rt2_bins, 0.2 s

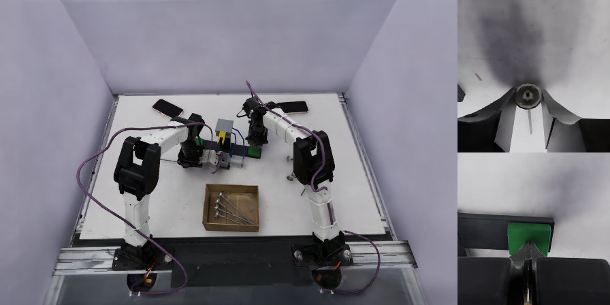R 425 -105 42, 26 -3 -97, -17 -99 -2, 0. L 365 178 19, -3 -7 -100, -97 24 1, 31. Camera -158 15 926, 53 -1 -85, -2 -100 0

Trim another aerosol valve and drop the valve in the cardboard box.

0 128 128 128 128 128 128 255 130 139 141 127 128 128 255
